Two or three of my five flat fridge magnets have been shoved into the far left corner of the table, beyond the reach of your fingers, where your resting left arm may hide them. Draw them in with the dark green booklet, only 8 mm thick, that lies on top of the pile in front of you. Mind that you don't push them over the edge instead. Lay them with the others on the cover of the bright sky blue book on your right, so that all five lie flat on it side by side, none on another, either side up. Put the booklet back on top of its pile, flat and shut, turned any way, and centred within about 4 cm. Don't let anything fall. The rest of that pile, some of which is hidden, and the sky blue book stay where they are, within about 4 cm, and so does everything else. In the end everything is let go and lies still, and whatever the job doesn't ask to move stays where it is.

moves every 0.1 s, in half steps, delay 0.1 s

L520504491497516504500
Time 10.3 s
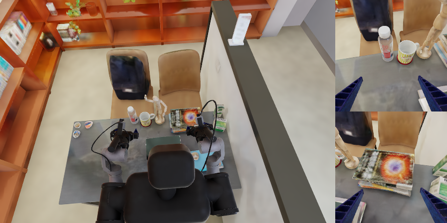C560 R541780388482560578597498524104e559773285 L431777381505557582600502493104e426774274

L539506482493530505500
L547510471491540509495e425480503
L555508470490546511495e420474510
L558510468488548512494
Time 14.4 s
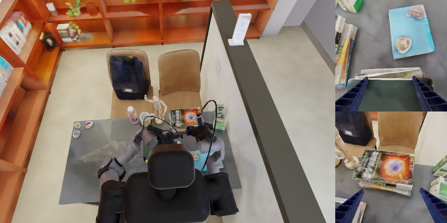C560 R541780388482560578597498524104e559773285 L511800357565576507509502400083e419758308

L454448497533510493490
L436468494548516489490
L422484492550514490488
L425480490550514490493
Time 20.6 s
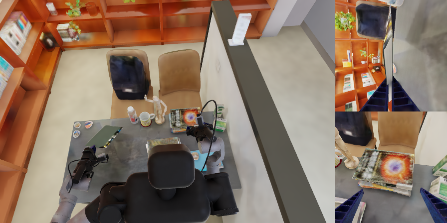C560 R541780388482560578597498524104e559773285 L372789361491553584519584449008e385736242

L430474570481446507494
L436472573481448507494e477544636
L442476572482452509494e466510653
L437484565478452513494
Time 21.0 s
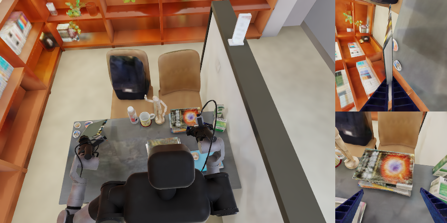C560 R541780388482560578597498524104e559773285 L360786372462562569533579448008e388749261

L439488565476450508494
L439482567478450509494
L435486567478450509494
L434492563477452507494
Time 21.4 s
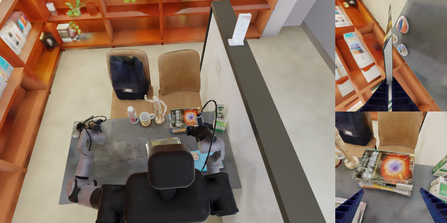C560 R541780388482560578597498524104e559773285 L348784385439568540548572450008e392747293

L456494538485468506494
L455512529491482505494
L444532538493488503494
L458520524493492503494
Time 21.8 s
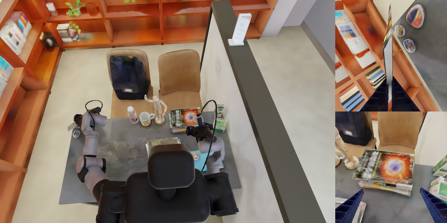C560 R541780388482560578597498524104e559773285 L339787395433569526555570454008e400739314

L480504499495494503494
L491496495
L494494497
L494492497
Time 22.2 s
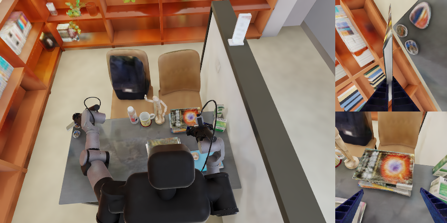C560 R541780388482560578597498524104e559773285 L337789396432570523556569454008e404735320

L494494497
L493494495
L495496495
L496496497
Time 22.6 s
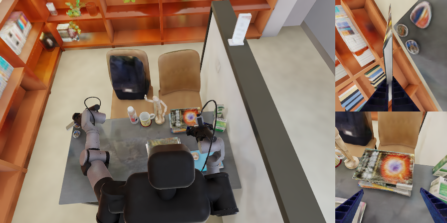C560 R541780388482560578597498524104e559773285 L337788396432569523555570454008e404735320

L496496499
hold
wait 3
L495522507500510500494
L490544515500520500494
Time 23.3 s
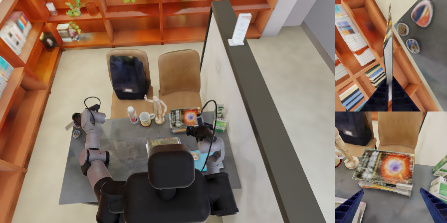C560 R541780388482560578597498524104e559773285 L336788397432568525553570453008e404735320

L491552503498512500494
L495542495
L526524478
L551510457
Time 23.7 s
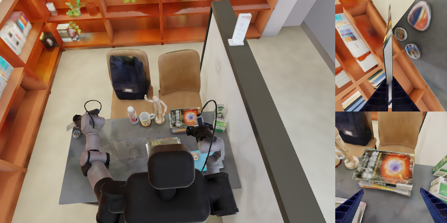C560 R541780388482560578597498524104e559773285 L336795396432568528550570450008e403739315

L562510439
L566508437
L567510435
L565508433
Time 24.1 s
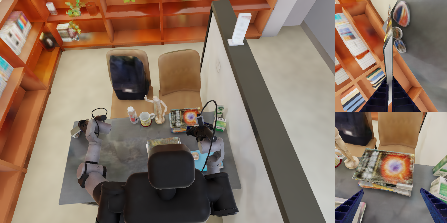C560 R541780388482560578597498524104e559773285 L348795384432568529550571450008e398749302

L565510433
L567510433
L569510434
L569510434
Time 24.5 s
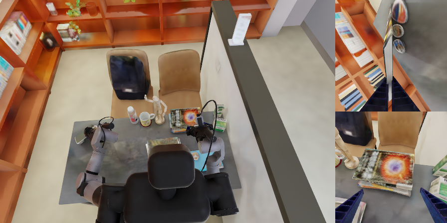C560 R541780388482560578597498524104e559773285 L360795371432568528550571450008e397755291

L567510435
L567510433
L569510434
L569510434
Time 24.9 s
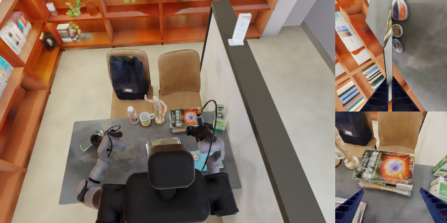C560 R541780388482560578597498524104e559773285 L373795358432568529550571450008e402761282

L566510437
L560508438
L539500455506498501494
L520492475511500508494
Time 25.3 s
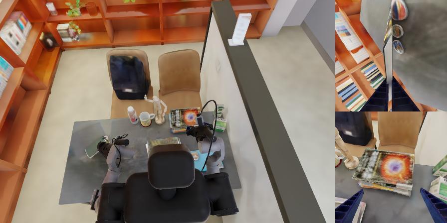C560 R541780388482560578597498524104e559773285 L384795348432567530549572451008e415770273

L512484486514502512494e543516456
L514482488514502514494e553518456
L510496487507498505494
L505502495
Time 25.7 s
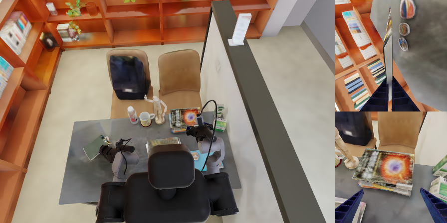C560 R541780388482560578597498524104e559773285 L386792345426557535541580457008e421773266

L502504498
hold
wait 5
L506498503507518497494
L512498504513536496494
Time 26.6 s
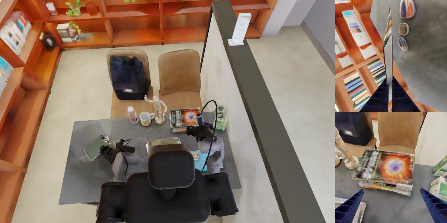C560 R541780388482560578597498524104e559773285 L387793346429558540541580456008e419771260

L512496498517546497494
L517498497517550495494
L513496496517550495494
L511496496517552497494
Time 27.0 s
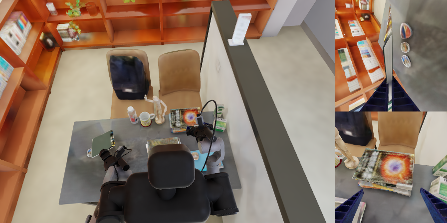C560 R541780388482560578597498524104e559773285 L391792347452553570529585456008e408759239

L513498494515552496494
L513502492515550496494
L513504494515550496494e483426453
L513506494515550496494
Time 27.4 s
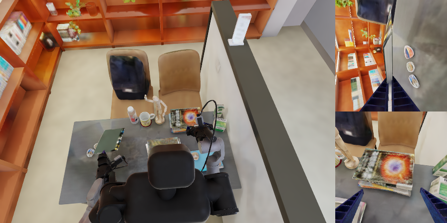C560 R541780388482560578597498524104e559773285 L396791348486543589516590459008e399741225

L517504497517550497494
L520504499517550497494
L526504500517548495494
L532502503517548495494
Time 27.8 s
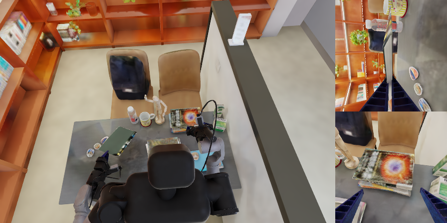C560 R541780388482560578597498524104e559773285 L403791348523531592505594467008e398739225

L542502506519550495494
L549502508519550495494
L567502510517550493494
L581504511517552493494
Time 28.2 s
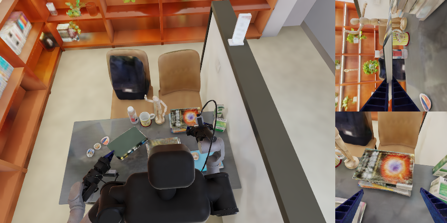C560 R541780388482560578597498524104e559773285 L415791348557518580499598479008e394746236

L605506514519550493494
L621508517517548495494
L635506517515546492494
L637504519515544492494
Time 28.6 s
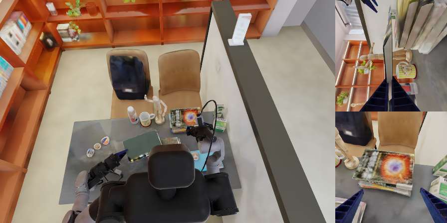C560 R541780388482560578597498524104e559773285 L439793351583506556497600492008e394754253

L621516519513536494494
L602528520511528496494
L559540513505514497494
L525542510
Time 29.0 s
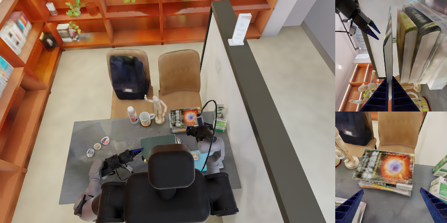C560 R541780388482560578597498524104e559773285 L460798353593500538500600500008e399761268

L503530505500500500524
L504510503500500498524
L502502502500500500517
L500504502
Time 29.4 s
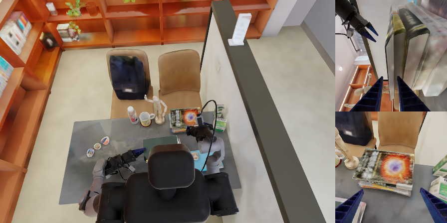C560 R541780388482560578597498524104e559773285 L460801354593499538500600501030e402764272

hold
L498504502
L498504502
L498504502
hold
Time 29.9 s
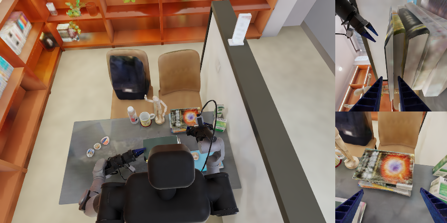C560 R541780388482560578597498524104e559773285 L460802354593500538500600500030e402763272

hold
L468500487
L433500473
L406506477487486494500
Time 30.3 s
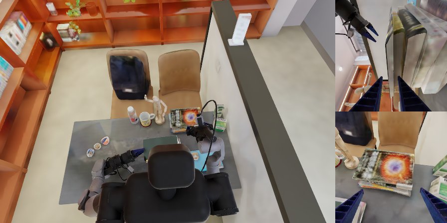C560 R541780388482560578597498524104e559773285 L454801351593500537500600500030e400762271

L399512486476476488500
L406516494466470485507
L414516505462466482507
L422516508464466482508e480480462
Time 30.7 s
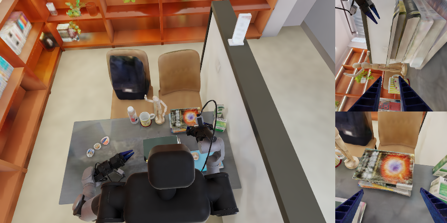C560 R541780388482560578597498524104e559773285 L435804351583501556514597479036e396759265

L424514508464468482505e478476462
L429518503462470482507
L426516505464468482505
L422514506464466484506
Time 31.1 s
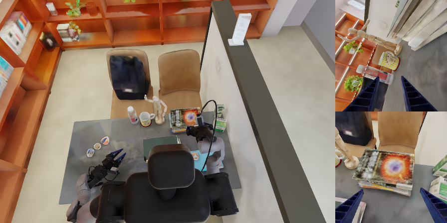C560 R541780388482560578597498524104e559773285 L418808353568508573534585460044e392754257

L424514506462466484500
L426512507464468482506
L424512506464468482505
L424514506464468482507
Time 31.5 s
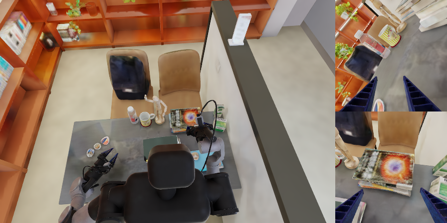C560 R541780388482560578597498524104e559773285 L402811355550523584555566449052e388748252

L426512507464468482500
L426514507464468482506
L428516505462468484500
L428516505462468484506
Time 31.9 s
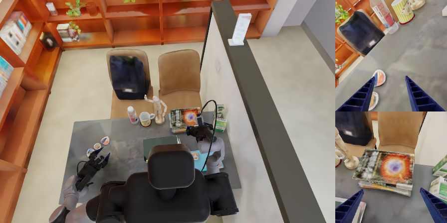C560 R541780388482560578597498524104e559773285 L385814357532540585576543451059e381738252

L430514505464468482500
L430516507464468482506
L430516509464470482505
L426516509462470484507
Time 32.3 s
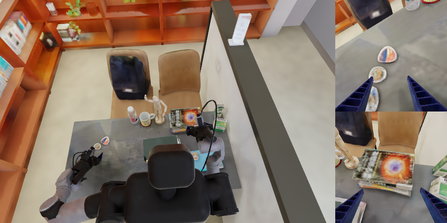C560 R541780388482560578597498524104e559773285 L370818358520559578591519463067e375726262

L424516506462468484500
L430512507468472487505
L439512505471478489500
L467504505484490496500
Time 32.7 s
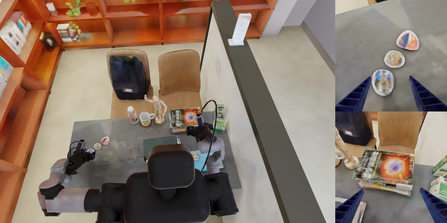C560 R541780388482560578597498524104e559773285 L357821359512575564598500482073e372717275

L487498504
hold
hold
L504502501
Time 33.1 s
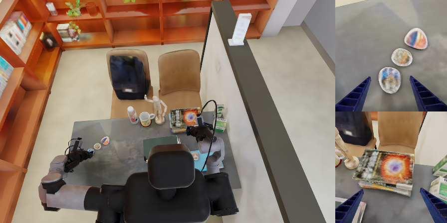C560 R541780388482560578597498524104e559773285 L355821359512577563598500482074e373719280

L504502501
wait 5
L498534500
L496566501
L496564501
L489542504
L491520505502498502468
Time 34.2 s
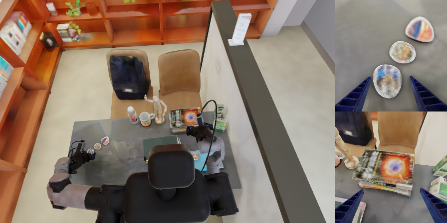C560 R541780388482560578597498524104e559773285 L355833359512577563598500482074e376727282

L497506504502500500468
L500502500500500500480
L500502498500500500488
L500504498500500500488
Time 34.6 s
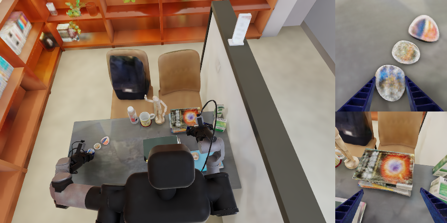C560 R541780388482560578597498524104e559773285 L354833360512576564598500482054e377729282

L500502498500500500488
L500470498
L500438498
L496452501
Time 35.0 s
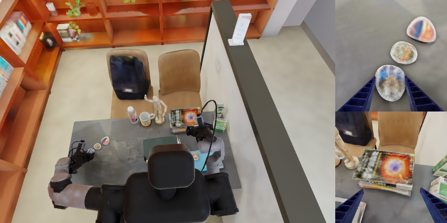C560 R541780388482560578597498524104e559773285 L354826360511576564598500482054e375726281

L502488498
L502500498
hold
hold
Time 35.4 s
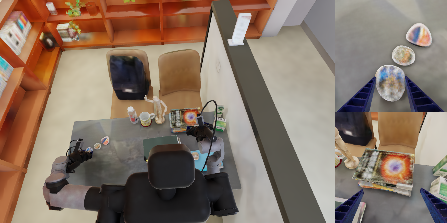C560 R541780388482560578597498524104e559773285 L354826360512576564598500482054e374720280

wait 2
L534484501500502500490
L571472501500506500490
L611462501500510498490
L627454501500512498490
L635450503500514498490
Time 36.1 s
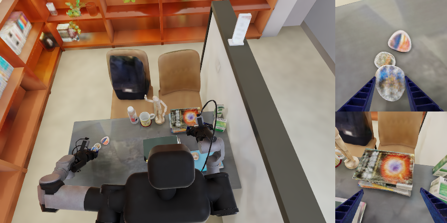C560 R541780388482560578597498524104e559773285 L372818360514577563597501477054e372711278

L635450503500514498490
L635450503500512498490
L633450502500512498490
L634448500500514500490
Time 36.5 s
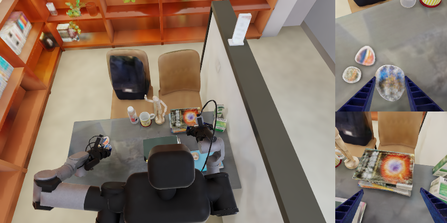C560 R541780388482560578597498524104e559773285 L402807360520577561595500469054e373700281

L631448502500514500490
L633448502500514498490
L635450503502514498490
L639458503502514498490
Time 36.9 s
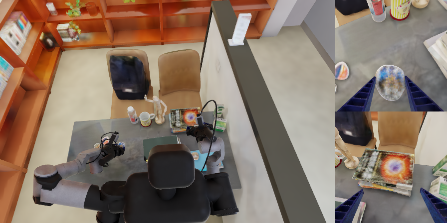C560 R541780388482560578597498524104e559773285 L424799360524577559593500462054e374699287

L641462504502514498490
L641472504502514500490
L643480506502516500490
L643488506500516498490
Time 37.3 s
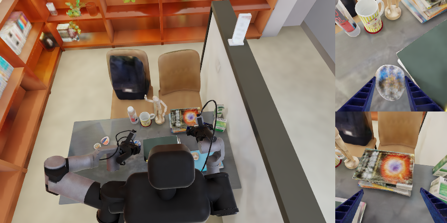C560 R541780388482560578597498524104e559773285 L452794360529577557589501454054e380708300

L639494505500514498490
L637498507502512498490
L637498507502512498490
L624504507502512498490
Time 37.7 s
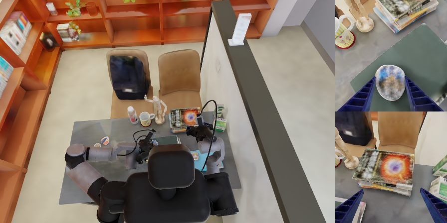C560 R541780388482560578597498524104e559773285 L480795360535577554584500446054e394720317

L612510509502510500490
L562524508
L519532505e517538497
L496530501500500500516e500528488
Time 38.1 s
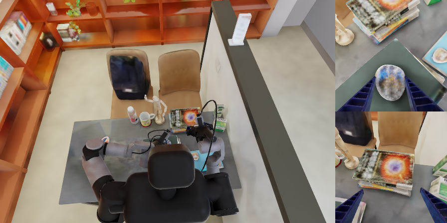C560 R541780388482560578597498524104e559773285 L494799362537576553582501442054e406728325

L502512498498500498516
L502500502500500500512
hold
hold
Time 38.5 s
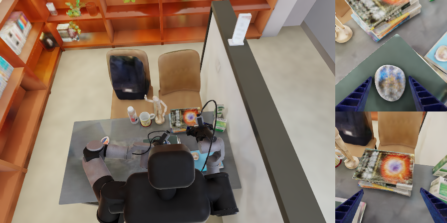C560 R541780388482560578597498524104e559773285 L494801361537577552582500442069e405730323

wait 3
L487472504500498500500
L470446508500496500500
Re540494502 L424456519504490499500
Re552490502 L387482523502486498500
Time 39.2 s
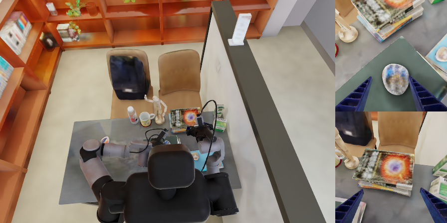C560 R541779388482560578597499523104e560773285 L487793364536576554583500445069e399725320

L365500520498482500500
L369496520500482500500e421468421
Re548488503 L370500518500482500500e432468419
Re558484505 L370502518498482500500
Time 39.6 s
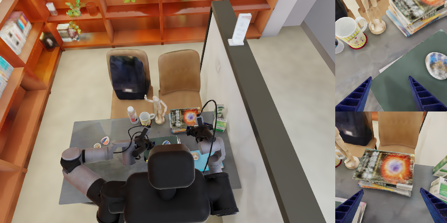C560 R541779388482560578597499523104e565772286 L460793368529576558590500456069e384716307

L367512522500482502500
L367520524500480500500
R468506483498488500500 L367536520500480500505
R438512466496476499500e539488498 L367546520500480502505
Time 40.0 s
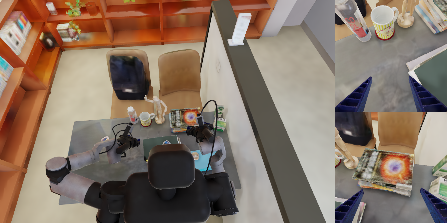C560 R539780387480561577596498527104e570771286 L433796373521576562595500468071e377710295

R415518448492464497492e536488500 L370556516498480502506
R402522438491458495492 L370556518498478502500e492518474
R393524435490456496490 L370558518498478502505e495524479
R392524437492454497494 L376556519500478500500
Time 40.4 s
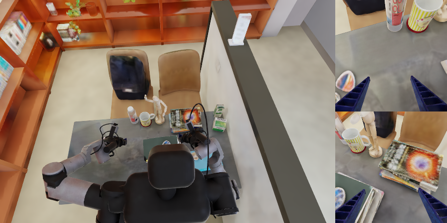C560 R518784376460565565585498553094e572770287 L408807377512577563598500482078e375711290

R395524435493456495492 L374556519500480500505
R397526435491456495494 L374558517500480500500
R410522443490462496493 L388548515500482502505
R428520452492470497500 L407540514500484502500
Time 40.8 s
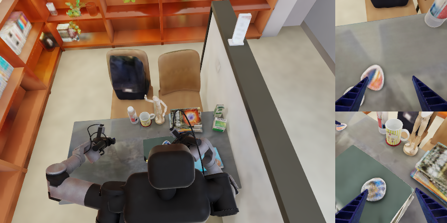C560 R497787364444569546564499577085e571770291 L384818381503576564600500496084e375715291

R464516472494484497500 L448520508500492502500
R494510489496496497500e514492512 L482506501
R507508497e517492509
R507506497
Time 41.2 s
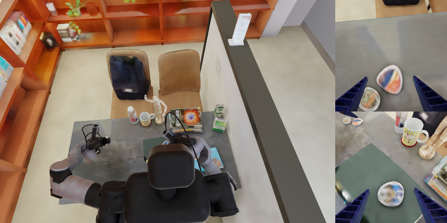C560 R492789360442570541558500582083e569770294 L377820382500576564600501499085e377717293

R506506499
R506506499
R504504499
R502504498
